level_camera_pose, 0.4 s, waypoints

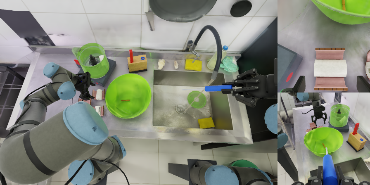R 312 507 234, -74 62 25, 32 0 95, 22. L -283 903 391, 42 91 3, 5 1 -100, 81. Camera 1223, 0 92 39, 100 0 0
R578627308426562525532500595022 L429726348542591503505501400081

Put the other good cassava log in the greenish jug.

R578627308426562525532500595000 L434736348542591501504500400082
